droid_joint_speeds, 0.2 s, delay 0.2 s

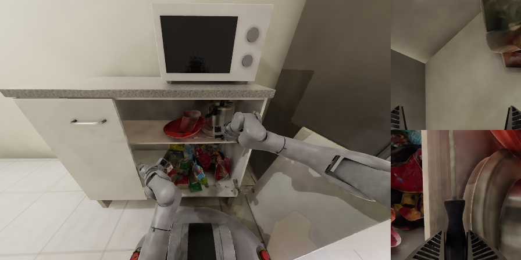R joints 5 -51 -64 -127 -43 -66 69, 653 -168 401, 72 1 -69, 69 1 72, 25. L joints 62 -10 17 -119 93 65 -37, 512 319 239, 66 48 -57, -14 -67 -73, 119. Base. Camera 38 24 813, 86 -1 -51, -1 -100 0

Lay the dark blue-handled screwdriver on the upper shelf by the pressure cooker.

[0.10, 0.03, -0.13, 0.10, 0.24, 0.02, -0.11, 0.85, 0.00, 0.00, 0.00, 0.00, 0.00, 0.00, 0.00, 0.01, 0.000, 0.000, 0.00]
